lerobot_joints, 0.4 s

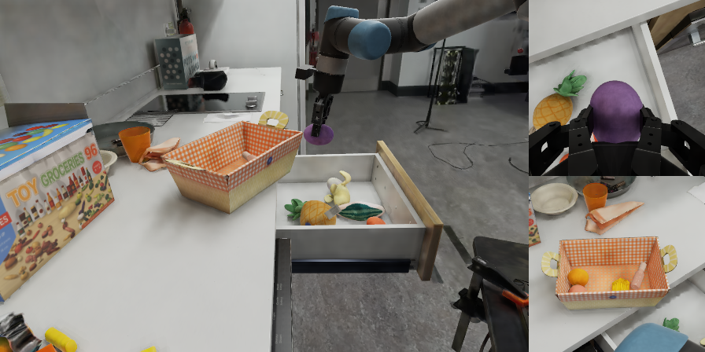R joints -228 -58 79 -115 -81 -50, 599 -414 243, 16 6 -99, 4 -100 -6, 45. Camera 379 456 557, 36 -81 -45, -92 -39 -4
{"j1.pos": -228.4, "j2.pos": -57.7, "j3.pos": 78.9, "j4.pos": -114.5, "j5.pos": -80.9, "j6.pos": -49.9, "grip.pos": 53}

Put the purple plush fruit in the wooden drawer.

{"j1.pos": -228.5, "j2.pos": -49.1, "j3.pos": 86.0, "j4.pos": -131.0, "j5.pos": -79.0, "j6.pos": -49.9, "grip.pos": 6}
